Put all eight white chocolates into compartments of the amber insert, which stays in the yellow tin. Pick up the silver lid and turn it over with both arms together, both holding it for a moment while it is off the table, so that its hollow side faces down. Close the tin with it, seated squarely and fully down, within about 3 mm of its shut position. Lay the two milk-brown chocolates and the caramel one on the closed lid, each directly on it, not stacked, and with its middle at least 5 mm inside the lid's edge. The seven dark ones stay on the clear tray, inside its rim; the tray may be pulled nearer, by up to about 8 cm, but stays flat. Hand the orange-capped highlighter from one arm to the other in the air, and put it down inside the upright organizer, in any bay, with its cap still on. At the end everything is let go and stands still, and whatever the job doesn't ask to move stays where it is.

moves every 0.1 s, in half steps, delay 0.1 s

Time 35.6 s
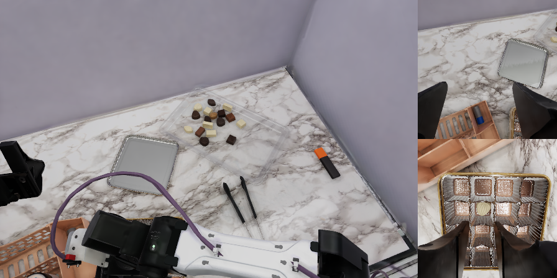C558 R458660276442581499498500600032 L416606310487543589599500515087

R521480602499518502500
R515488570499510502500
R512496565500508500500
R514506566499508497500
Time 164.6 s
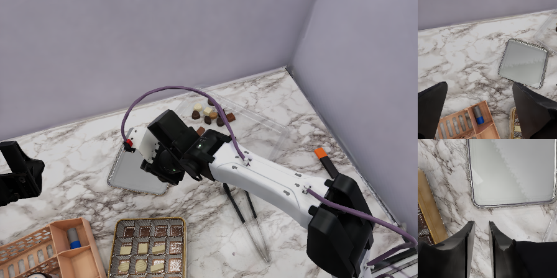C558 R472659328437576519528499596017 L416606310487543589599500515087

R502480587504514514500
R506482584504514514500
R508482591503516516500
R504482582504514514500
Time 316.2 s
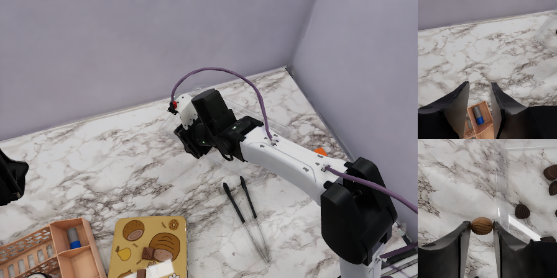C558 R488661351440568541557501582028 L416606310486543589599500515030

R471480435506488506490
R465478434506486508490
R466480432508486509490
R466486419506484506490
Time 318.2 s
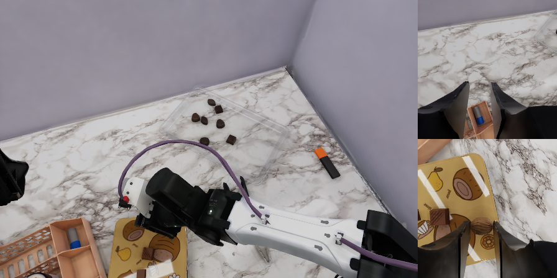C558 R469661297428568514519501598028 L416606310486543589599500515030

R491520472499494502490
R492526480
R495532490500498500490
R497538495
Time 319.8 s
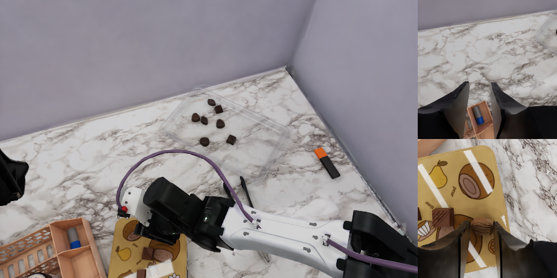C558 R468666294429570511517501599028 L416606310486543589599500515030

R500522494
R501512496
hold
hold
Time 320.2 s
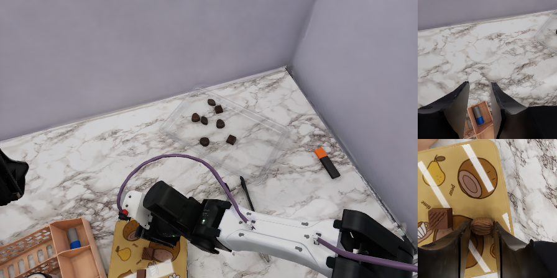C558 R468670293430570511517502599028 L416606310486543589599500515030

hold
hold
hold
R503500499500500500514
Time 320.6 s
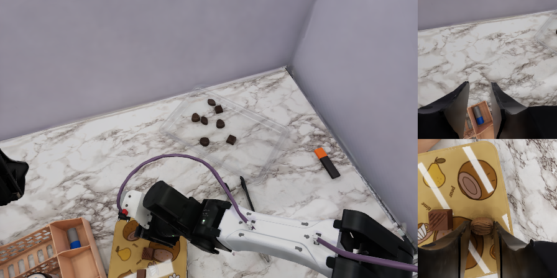C558 R468669293429570511517502599028 L416606310486543589599500515030

R503500499500500500506
R503500499500500500505
hold
hold
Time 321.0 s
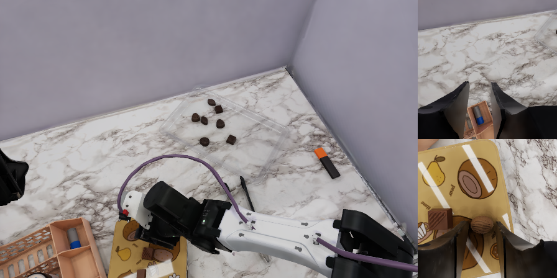C558 R468670293430570511517502599035 L416606310486543589599500515030

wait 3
R498496499
R500470500503500505500
R500444500504500512500
R503416505507502517500
R506392508509502522500
R520396534509508518500
R537420559507512511500
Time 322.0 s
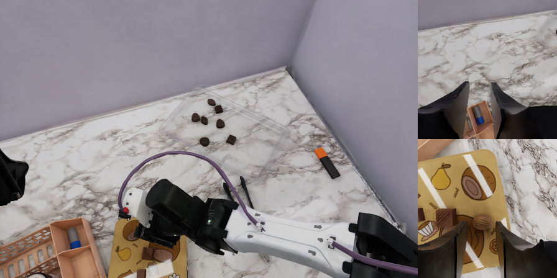C558 R468662293426566512517500599035 L416606310486543589599500515030

R544452563504514501500
R558476578500516494500
R561480575501516492500
R563476578501514492500
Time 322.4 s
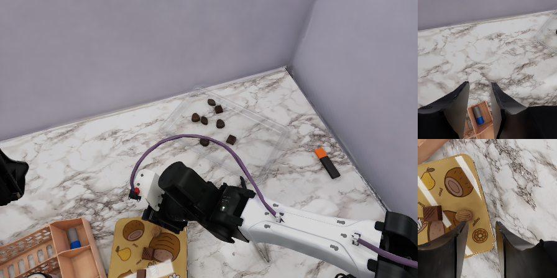C558 R474658302426565519525500597035 L416606310486543589599500515030

R547468560503508497500
R547464560505508497500
R549458561505508497500
R559456570505512497500
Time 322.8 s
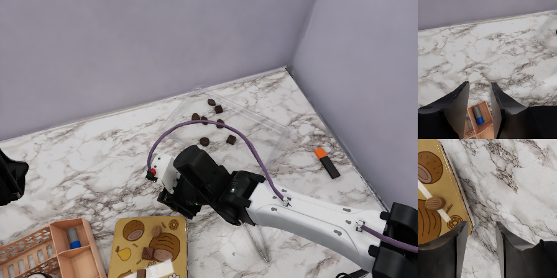C558 R482660311431569522532501595035 L416606310486543589599500515030

R547454560507508498500
R552454559507510498500
R555454556505508497500
R566456566506512496500
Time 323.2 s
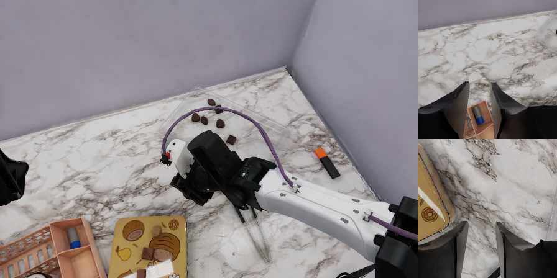C558 R490660319435572527539501592035 L416606310486543589599500515030

R557456557505510497500
R558456553505510497500
R562458548506508496500
R572458556504510495500
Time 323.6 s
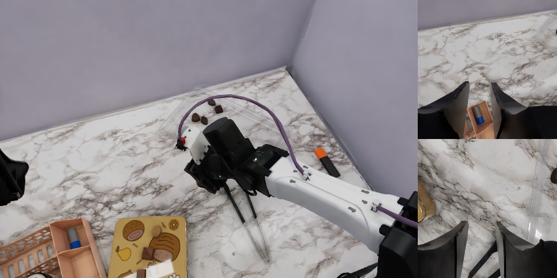C558 R498660326440574530546501589035 L416606310486543589599500515030

R561456550505508497500
R564456547505508497500
R566458541504508495500
R578460545502510494500
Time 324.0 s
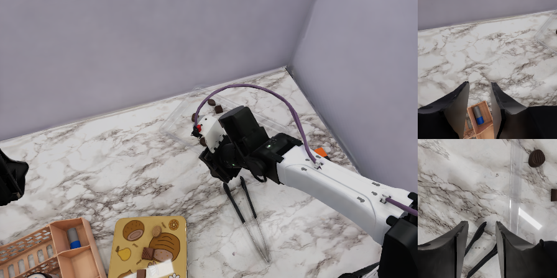C558 R507660333445576533552501585035 L416606310486543589599500515030

R564458541503510497500
R568460537503510497500
R571462532502508494500
R584462539502510494500
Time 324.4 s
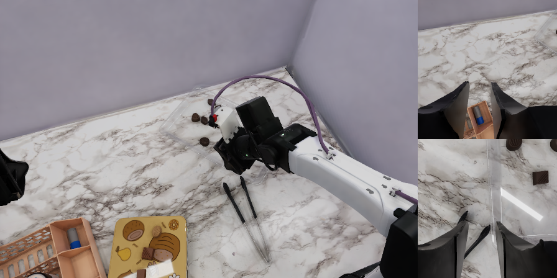C558 R518660339450579536559501581035 L416606310486543589599500515030

R571460534504508495500
R572462530501510496500
R572464524500508494500
R588464527500512494500
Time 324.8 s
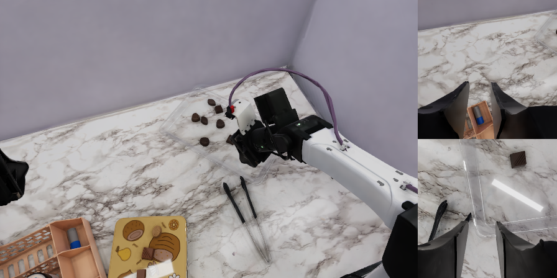C558 R528660343455581538565501576035 L416606310486543589599500515030

R574464525502510494500
R576468519499510496500
R577468515498510493500
R591466518498512493500
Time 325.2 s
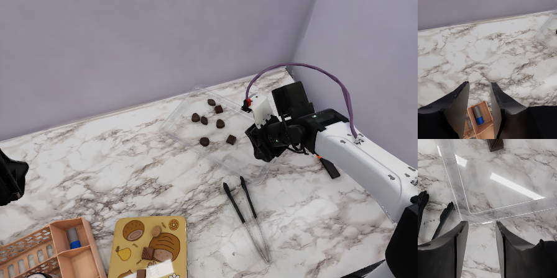C558 R539660347460583539571501570035 L416606310486543589599500515030

R577466517499510496500
R579470510497510495500
R578474505496510494500
R591474505496512492500
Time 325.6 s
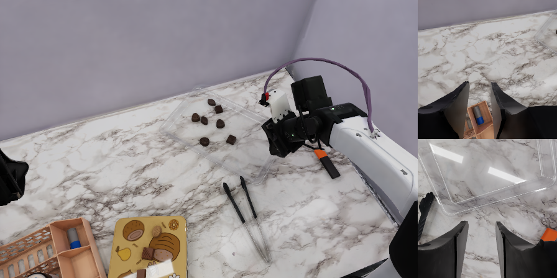C558 R551659349466585539577501564035 L416606310486543589599500515030

R577474504497510495500
R578480501496510494500
R579484497494508494500
R592488495494512494500
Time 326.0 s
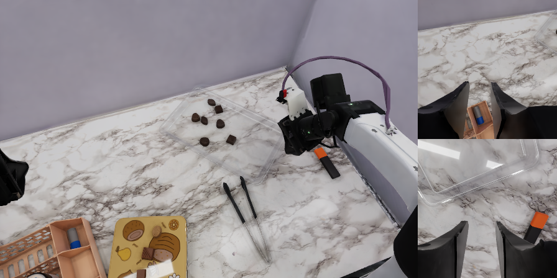C558 R562660350470587539582502558035 L416606310486543589599500515030

R577488496496510494500
R575500491493510496500
R572510486491508495500
R586522482489512494500
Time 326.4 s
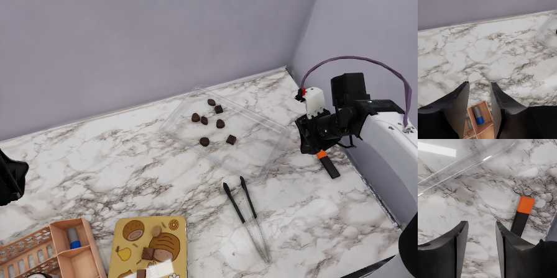C558 R573660350475588540586501551035 L416606310486543589599500515030

R572522480489510494500
R568538472487508496500
R563546470485508495500
R567550470485508495500
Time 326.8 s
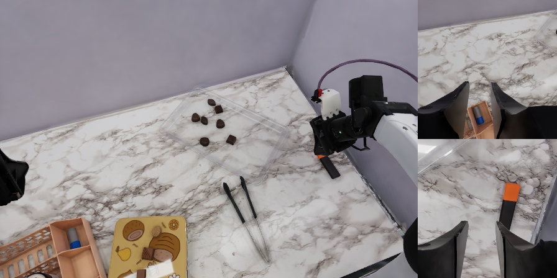C558 R582661349479589540589501545035 L416606310486543589599500515030

R569544477487510496500
R549534485491504497500
R539530485491502497500
R535528484492502497500
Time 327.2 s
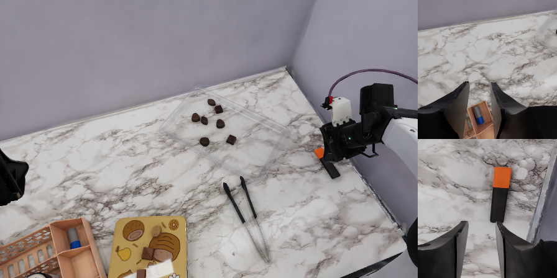C558 R591667346482591537592502539035 L416606310486543589599500515030

R535528482492502497500
R534528482491502497500
R531526483491502497500
R528524486492502497500
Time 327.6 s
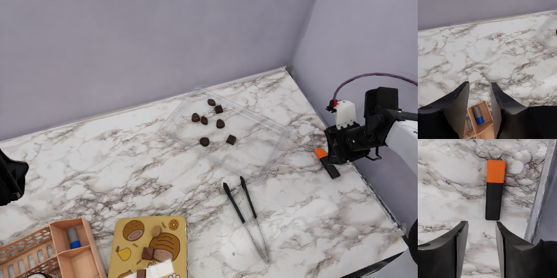C558 R594669345483591537593503537035 L416606310486543589599500515030

R528524484492502497500
R531526483491502497500
R526522485491500497500
R520520485492500497500
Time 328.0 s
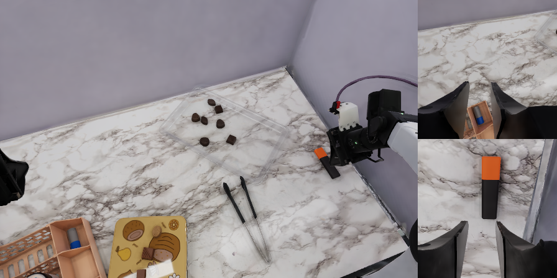C558 R596670344484592537594503535035 L416606310486543589599500515030

R515516486492498497500
R515514488492498497500
R515510488492498497500
R515510488492498497500
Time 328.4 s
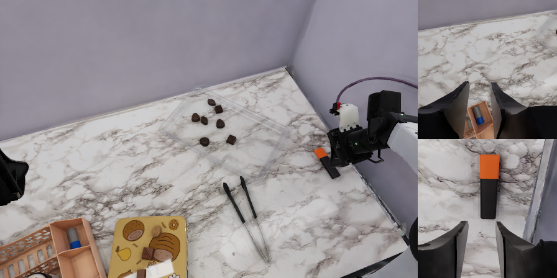C558 R597671344484592536594503535035 L416606310486543589599500515030

R512510489494498498500
R508506490
R503502492
R498500493
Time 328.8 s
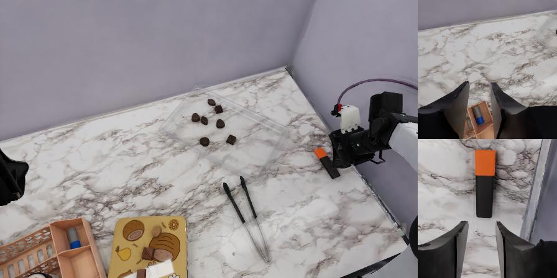C558 R598672343485593535593502536035 L416606310486543589599500515030

R499500496
hold
hold
hold
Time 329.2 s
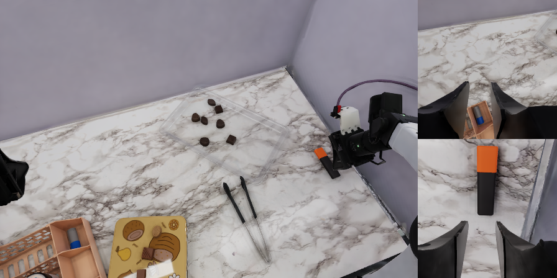C558 R598673342484593533593503536035 L416606310486543589599500515030

hold
R501516503500502500507
R503534503500502500507
R503548503500502500505
R503554503
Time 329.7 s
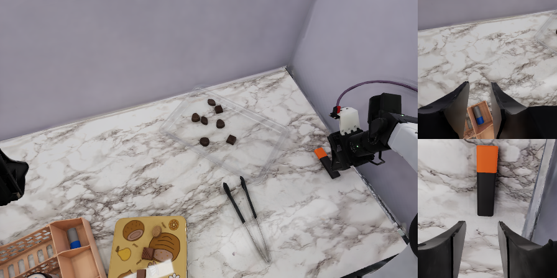C558 R598673342484593533593503536041 L416606310486543589599500515030

R504546506
R505530510507500498500
R504522512507500498500
R503520509507500498500
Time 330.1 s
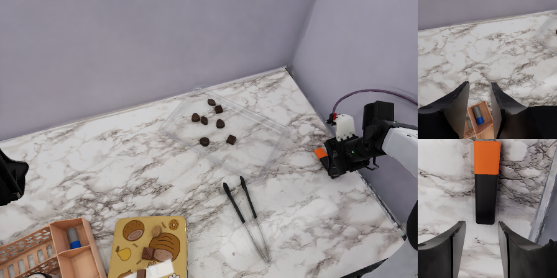C558 R599681342484594531593504536041 L416606310486543589599500515030

R502522507
R503526505
R503526505
R503526505
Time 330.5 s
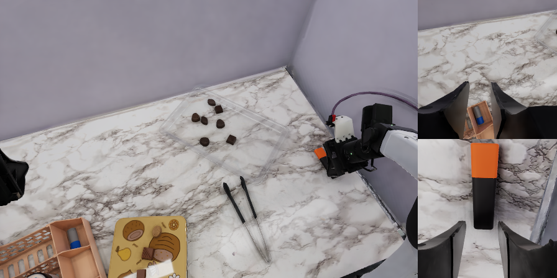C558 R599683342484593532593504536041 L416606310486543589599500515030

R503518505
R501512503
R501508503
R501506503
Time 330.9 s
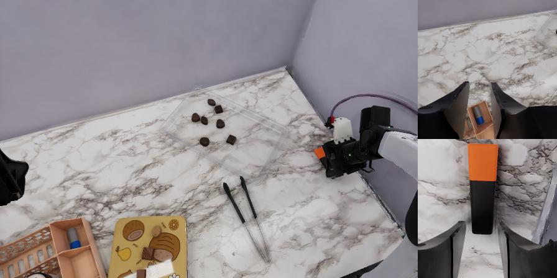C558 R599685342484593532593504536041 L416606310486543589599500515030

R500506500
R500506500
R500504500
R501500503
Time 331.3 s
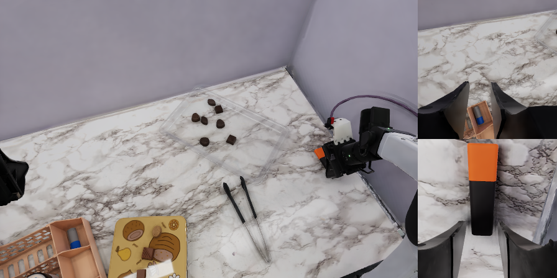C558 R599686342484593532593503536041 L416606310486543589599500515030

R501498504
R501498504
hold
hold
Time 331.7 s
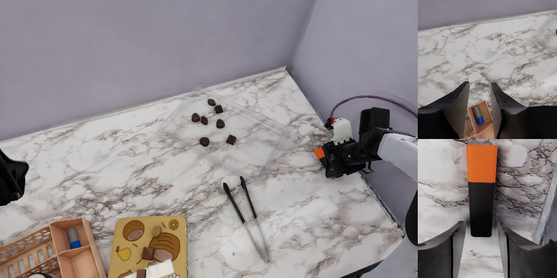C558 R599686343485593533593503536041 L416606310486543589599500515030

hold
R500498500500500500472 L500500500500500500516
R500498500500500500472 L500500500500500500516
R500498500500500500479 L500500500500500500512
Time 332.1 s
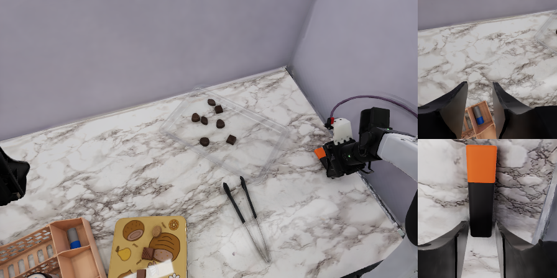C558 R599686343485593533593503536030 L416606310486543589599500515040

R500498500500500500486
R500498500500500500486
R500498500500500500486
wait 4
R500472500
R500444500
R498416499
R501390504
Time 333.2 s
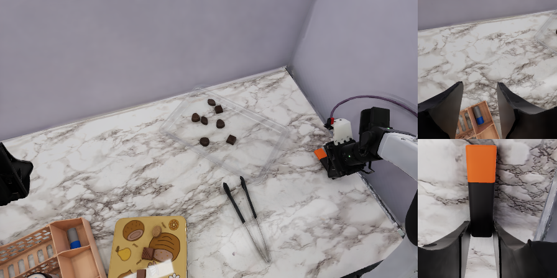C558 R599685342484594531593504536027 L416606310486543589599500515046

R487376502507494504490
R471376492506490508490
R469410485503490509490
R444436473501482517490
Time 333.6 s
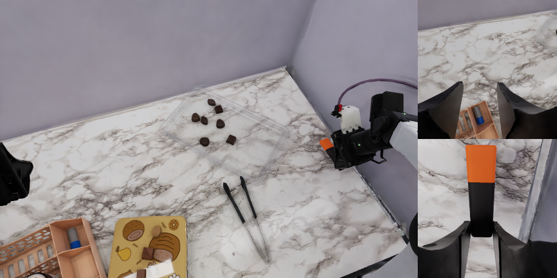C558 R599673343484593533593503536027 L416606310486543589599500515046

R422452468501474523490
R416456468503472524490
R402454465506468527490
R393456460506464532490
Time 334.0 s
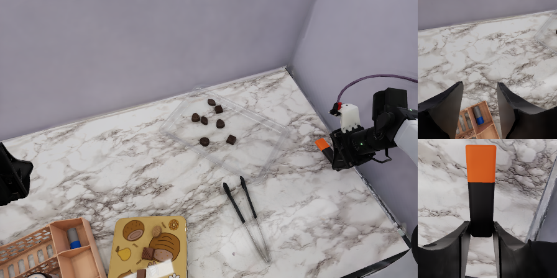C558 R594667340476592531590510542027 L416606310486543589599500515046

R400464458504466531490
R397468455504466533490
R393468454504464533490
R399468456502468532490
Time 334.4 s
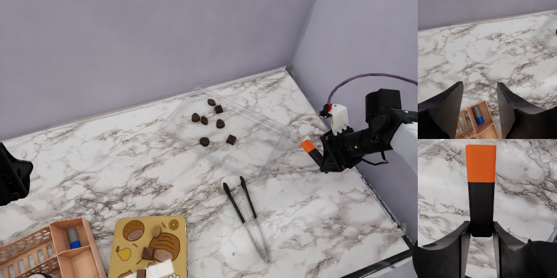C558 R581662335460587528581519556027 L416606310486543589599500515046

R395464454504466533490 L517504499494500494500
R395462454503466535490 L535506497489500488500
R402466453502468532490 L539508496486500485500
R398464451501466534490 L560510497480498477500
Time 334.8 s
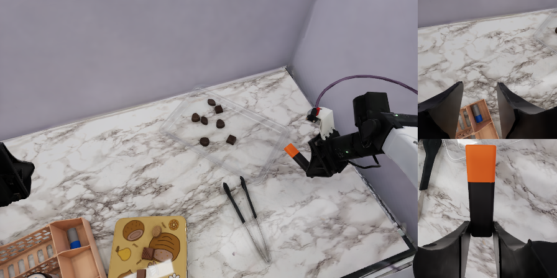C558 R569659331446581523569527567027 L417606309487544589599498515046

R395462448503464535490 L570516494474498470500
R403464451501466534490 L570522492472496470500
R399460447503466535490 L573528489468496468500
R398458447503466537490 L575532483466494468500
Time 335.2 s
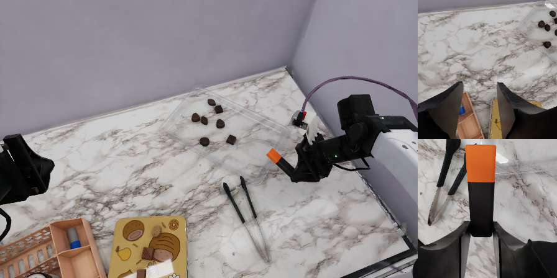C558 R557656326435574515555533576027 L427606310494552585598489514046

R405460449501468534490 L568528485468494468500
R401458450503466537490 L573528482466494468500
R401458450503466537490 L576528481465492467500
R408460453503468537490 L573526482468494468500
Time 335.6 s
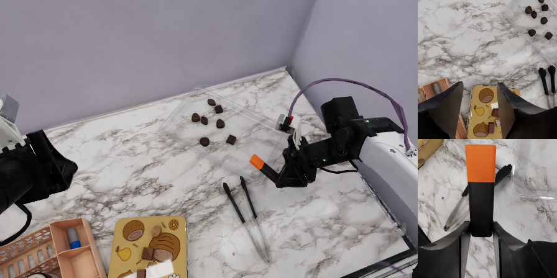C558 R545653321425566505540539583027 L437608309501562578596478517046

R405458451503468537490 L578528482466494468500
R404456453504466539490 L579528478465494465500
R409458457504468537490 L576522481468496468500
R406456454503468537490 L583522479467498466500
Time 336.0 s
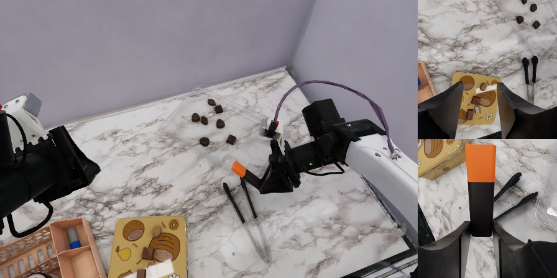C558 R533650316418556494522542588027 L448610309508571570592467523046

R404458453502468539490 L585524478465498465500
R411462456499470535490 L581520479467498466500
R408462454496468537490 L585522478465498465500
R408464454494468536490 L588524477463498465500
